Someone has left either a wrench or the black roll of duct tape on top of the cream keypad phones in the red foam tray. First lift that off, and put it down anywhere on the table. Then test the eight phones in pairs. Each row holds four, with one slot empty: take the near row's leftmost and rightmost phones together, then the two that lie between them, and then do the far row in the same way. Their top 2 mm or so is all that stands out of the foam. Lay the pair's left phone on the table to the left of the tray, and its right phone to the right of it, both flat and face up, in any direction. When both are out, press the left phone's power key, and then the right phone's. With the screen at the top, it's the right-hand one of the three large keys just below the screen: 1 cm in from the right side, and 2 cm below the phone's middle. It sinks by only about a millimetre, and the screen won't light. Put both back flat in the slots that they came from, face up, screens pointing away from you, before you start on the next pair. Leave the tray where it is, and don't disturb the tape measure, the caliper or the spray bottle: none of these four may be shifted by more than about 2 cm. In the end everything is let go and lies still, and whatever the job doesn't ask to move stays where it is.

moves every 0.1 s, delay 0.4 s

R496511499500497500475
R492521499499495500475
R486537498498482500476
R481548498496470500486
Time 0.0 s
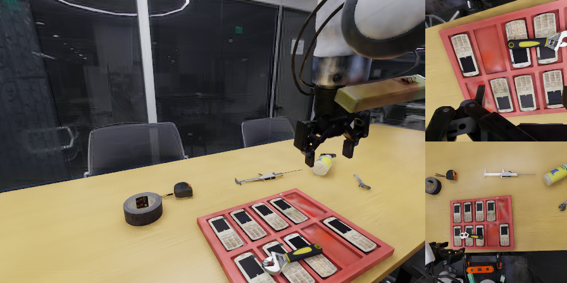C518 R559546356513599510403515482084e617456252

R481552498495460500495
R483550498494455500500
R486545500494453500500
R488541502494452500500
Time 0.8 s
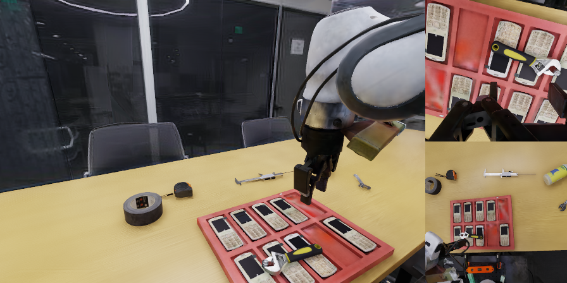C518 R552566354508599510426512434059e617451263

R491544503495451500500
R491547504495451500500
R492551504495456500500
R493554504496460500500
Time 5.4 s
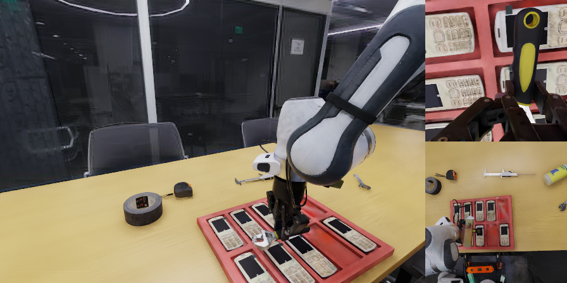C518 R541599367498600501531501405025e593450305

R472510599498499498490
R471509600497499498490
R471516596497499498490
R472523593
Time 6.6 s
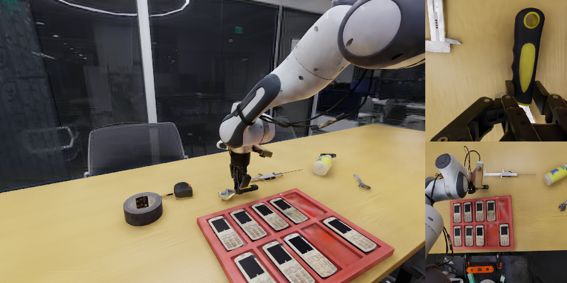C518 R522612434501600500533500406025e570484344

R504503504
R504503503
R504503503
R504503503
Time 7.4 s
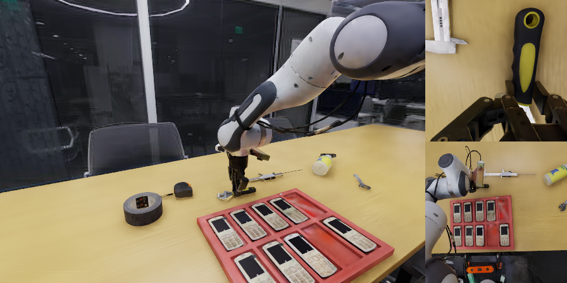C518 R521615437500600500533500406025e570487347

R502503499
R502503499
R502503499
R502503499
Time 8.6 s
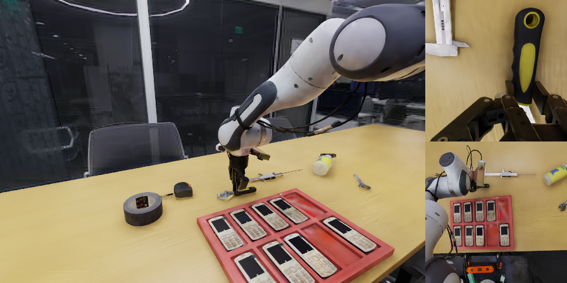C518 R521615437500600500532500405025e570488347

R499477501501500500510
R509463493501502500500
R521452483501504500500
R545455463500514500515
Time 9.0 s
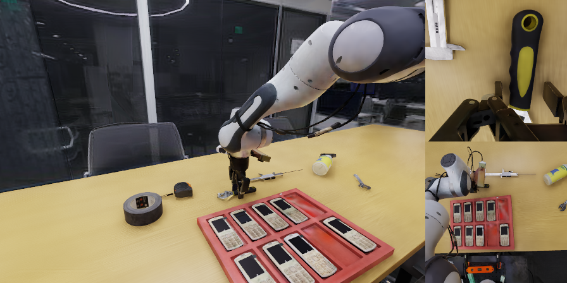C518 R522617437500600499532499405053e570488348

R566462445500523499514
R578473432500536499512
R582480425501544500500
R578483424501549501500
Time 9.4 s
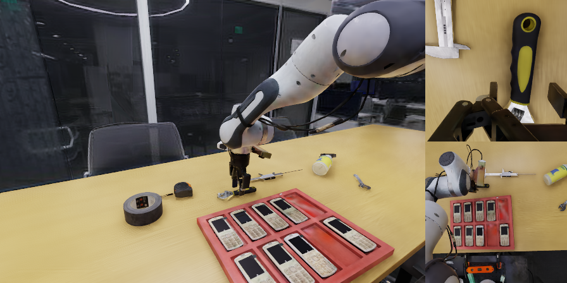C518 R524612437500600500531500405060e572485346

R573483426501552501500
R568483428502553501500
R565483430502553501500
R565484428502553501500
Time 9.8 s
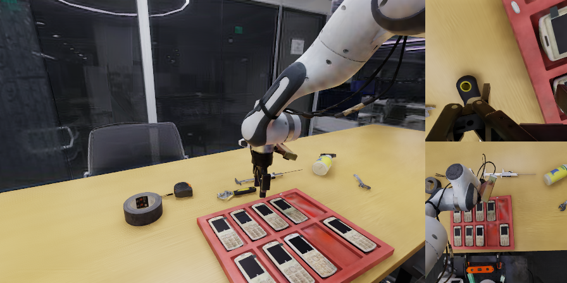C518 R544608424501600499498499400073e579471337

R567485427502553502500
R568488427502547502500
R568490427502541502500
R555499436502529502500
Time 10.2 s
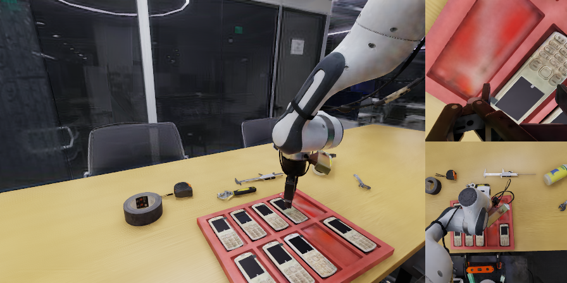C518 R567607407502600498449500414073e588460327

R542506446503519502500
R522512463503511502500
R508516477502506502500
R499511487501504502500
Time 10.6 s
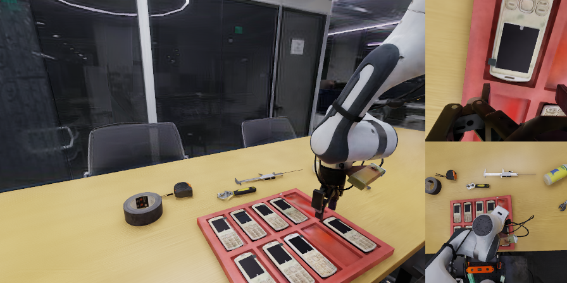C518 R589607390502600498416501446073e597454317

R498507493
R499504496
R500501497
R500499498
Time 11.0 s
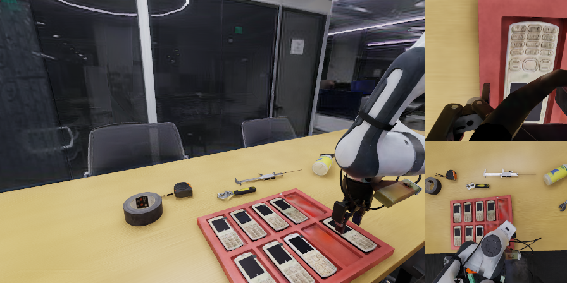C518 R597611380501600499410500456073e601452315

R500499498
R500499497
R499499497
R499499496
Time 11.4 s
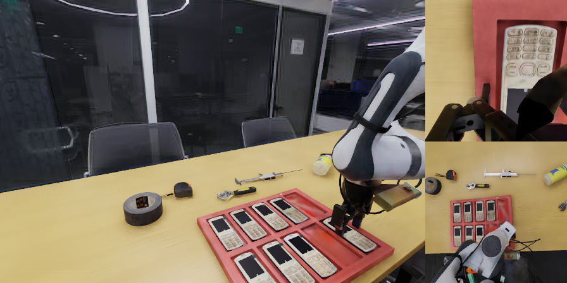C518 R597612379500600499410500457073e600453316

R499499497
R499498498
R499498499
R499498500
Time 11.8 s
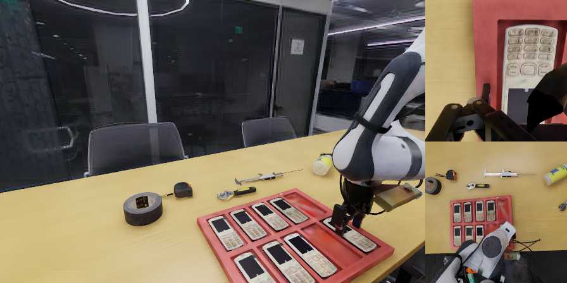C518 R597612379500600499409500457073e600453316

R499498500
R499497498
R499497497
R499498497
R500499498
hold
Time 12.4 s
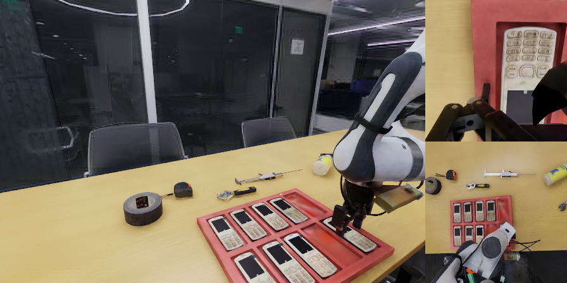C518 R597612379500600499409500458073e600453316

hold
R500500499500500499468
R500500500500500499468
R500497500500500499470
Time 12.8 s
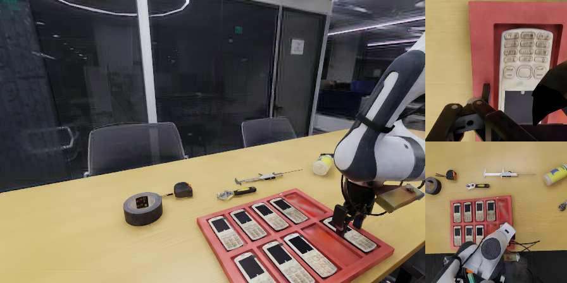C518 R597612378499600500409499458073e601452315

R501494500500501499480
R499489499500501499487
R499485498500501500487
R505477501499501500487
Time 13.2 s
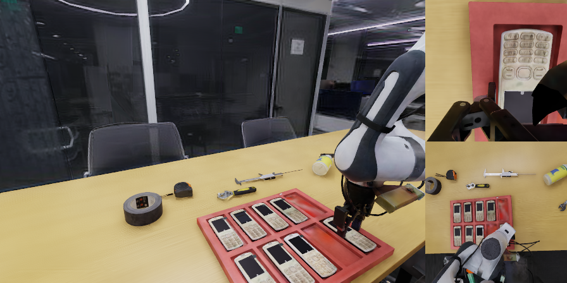C518 R597612378500600500410500457059e601452314

R512472504
R533474514
R552478523
R568490531
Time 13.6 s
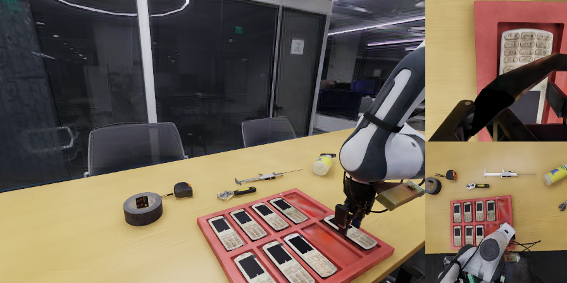C518 R597609379501600501410501457055e603451312

R575502535
R558517529
R542531523497498498490
R522537515496498498490
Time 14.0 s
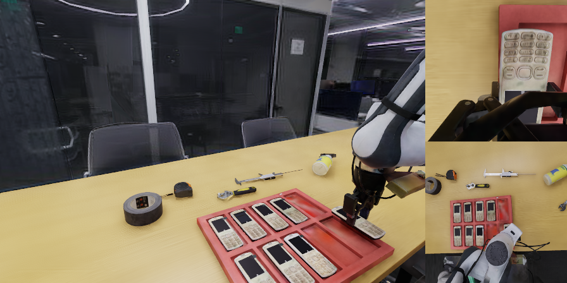C518 R606603382500600502409500458055e608450307

R510538512497498497490
R505532511498498497490
R504526510499498498490
R504517509
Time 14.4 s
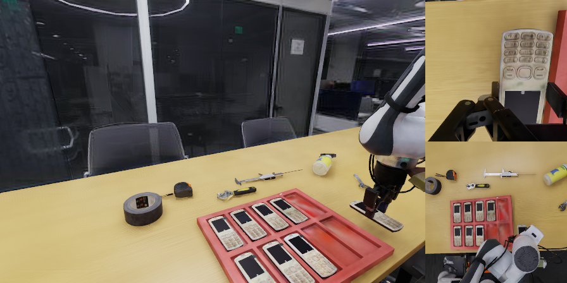C518 R623604388498600502409499459055e608451313

R504511509
R504507509
R503505509
R502505509
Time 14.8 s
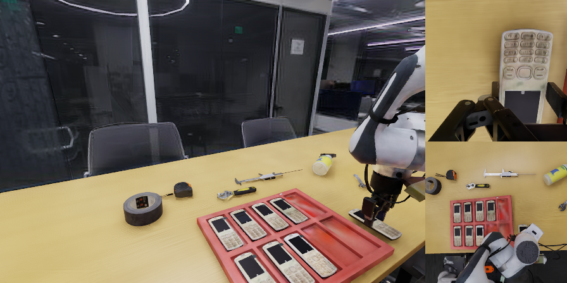C518 R624612389499600500409500458055e604455322

R502505508
R501505507
R501505504
R501503502
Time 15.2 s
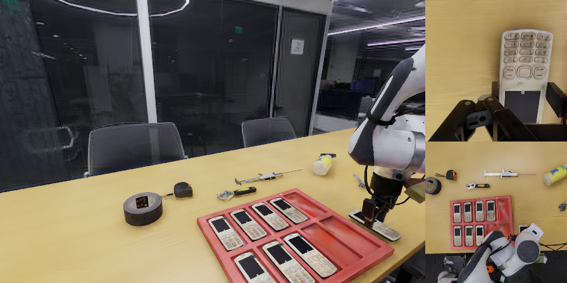C518 R625613389499600500409500458055e604456324

hold
hold
hold
hold
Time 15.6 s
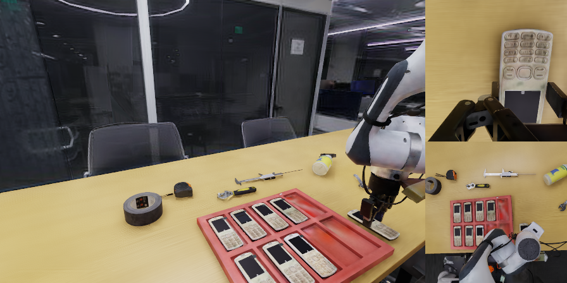C518 R625614391500600500410500457055e603457326

R500499500500500500518
R500499500500500500518
R500490500500500500518
R499481499500500500512
R485471491
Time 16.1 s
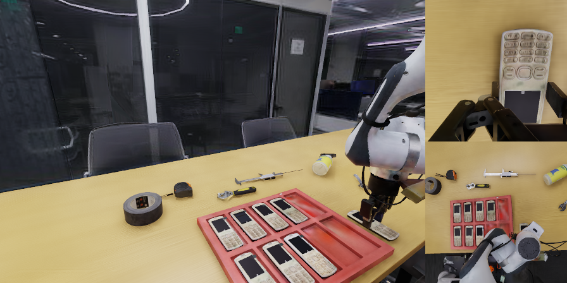C518 R625614391500600500410500457055e603457326

R467463482
R440466467
R420472454499501503500
R409482445499501503500
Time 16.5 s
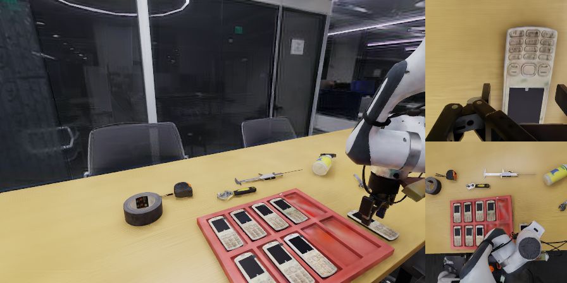C518 R626613393501600501410501457073e604457325

R407489442498501503500
R409493442498501502500
R412495445
R415496446
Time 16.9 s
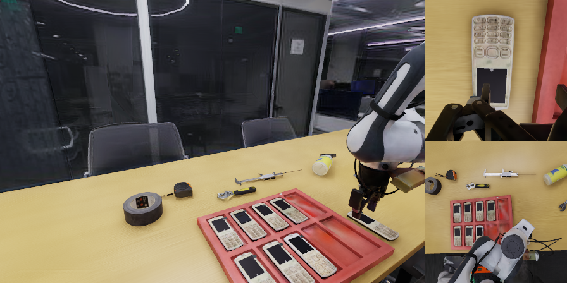C518 R612605388502600501410503456073e605452314

R417497448
R419497449
R420498450
R420498450500501500500
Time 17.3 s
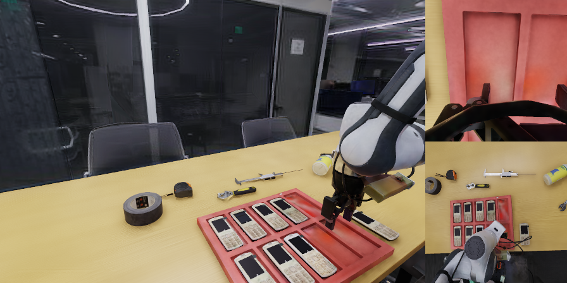C518 R583603375500600500411500455073e605449305

R420499452
R421502455
R423507458
R438518466498502498500
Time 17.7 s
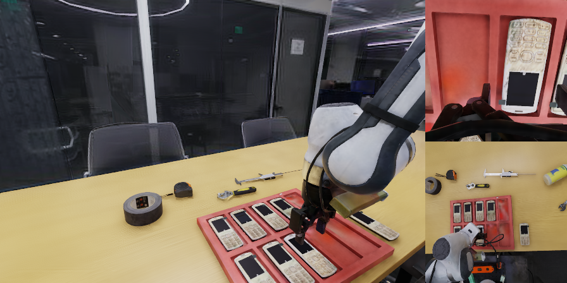C518 R557603361500600500411500454073e600449302

R451526473498502497500
R472531485498503497500
R486533493499503498500
R496525498
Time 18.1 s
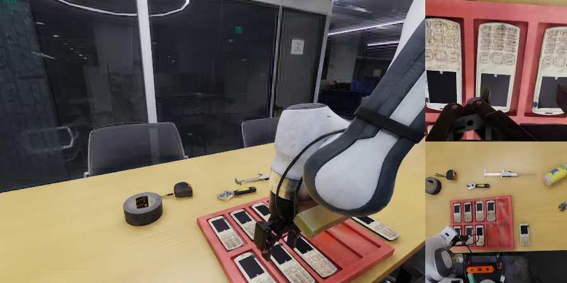C518 R533601348498600502412499453073e593449300

R500517499
R501508499
R501504500
R502502499
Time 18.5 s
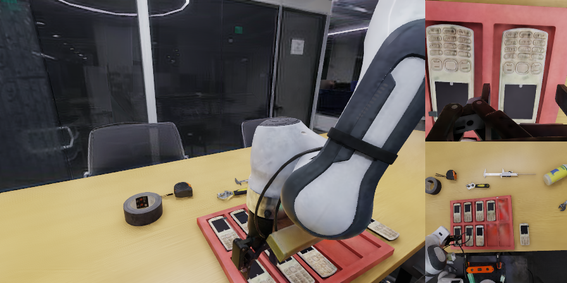C518 R523608343498600500411499455073e584452305

R503502499
R503502499
R503502499
R502501498
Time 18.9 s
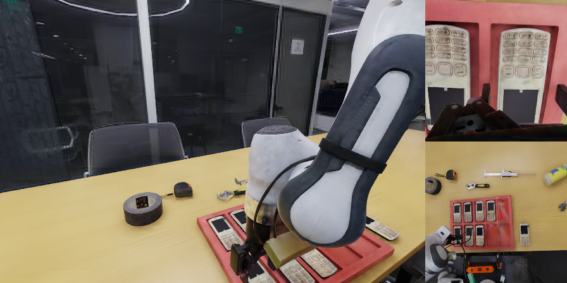C518 R522611343499600499411499455073e581454307

R501501498
hold
hold
hold
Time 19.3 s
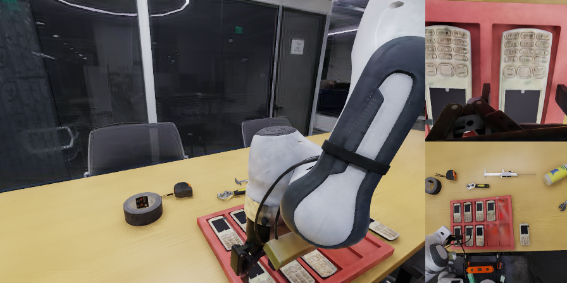C518 R523611343500600500410500456073e581454307

hold
R501499500500500500468
R501500500500500500468
R501497500500500500470
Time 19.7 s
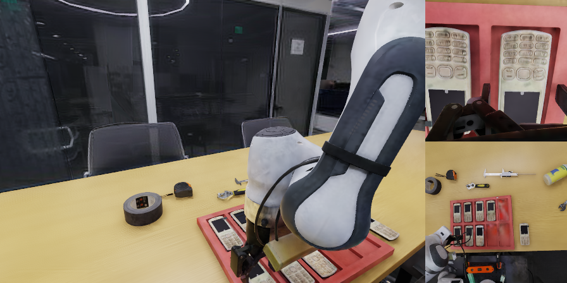C518 R523612343500600500410500456073e580454307

R501494499500500500479
R501487499500499500487
R501481499500500500487
R491472500500500500487
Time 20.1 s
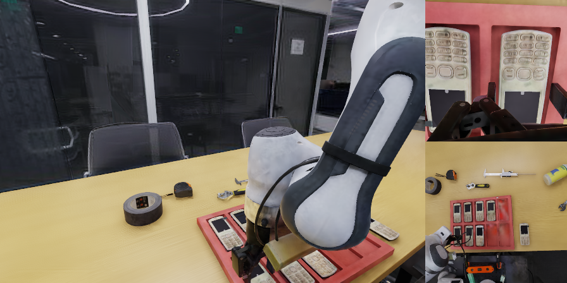C518 R523612343500600500410500456059e580454307

R481465500
R456467499
R434473498
R419486497498502500490
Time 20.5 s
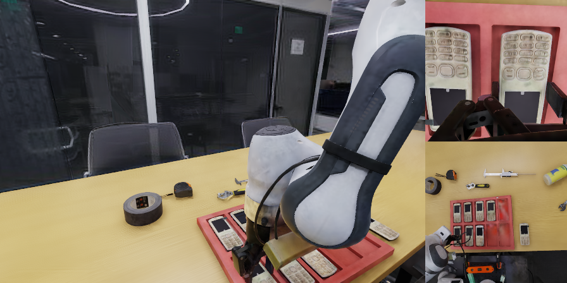C518 R523610343500600500410500456055e581454307

R411500498498503499490
R427519499497502499490
R443534501497502499490
R467538502497501498490
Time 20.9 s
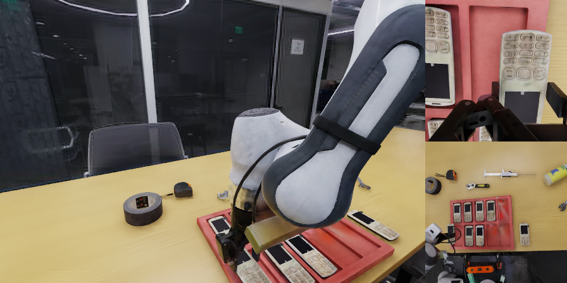C518 R511602344499600502411500455055e582453304

R481535503
R487525503
R489517503
R490508503
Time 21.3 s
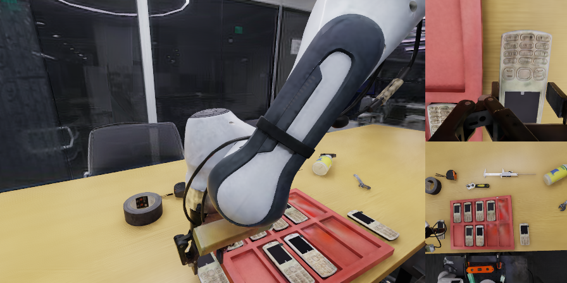C518 R492605343500600501410500457055e571458308

R491502503
R492498503
R492498503
R494499502
